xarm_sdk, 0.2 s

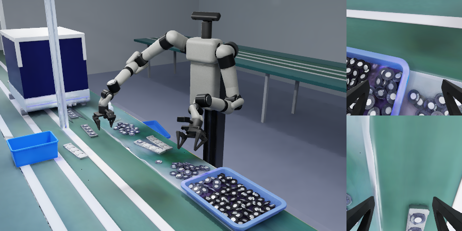R 498 -375 87, 0 1 -100, 96 -28 0, 72. L 590 282 185, 73 13 -67, -2 -98 -20, 89. Base. Camera 1684 1073 825, -74 -58 -34, -62 78 0
right.set_servo_cartesian([497.7, -374.6, 87.3, -179.9, -0.5, 73.7])
right.set_gripper_position(680)
left.set_servo_cartesian([589.7, 282.1, 184.7, -163.1, -45.2, -13.1])
left.set_gripper_position(843)
base.move(0.0, 0.0, 0.0)

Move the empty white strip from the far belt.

right.set_gripper_position(695)
left.set_servo_cartesian([589.6, 282.4, 184.5, -163.1, -45.1, -13.1])
base.move(9.4, -3.4, 0.3)
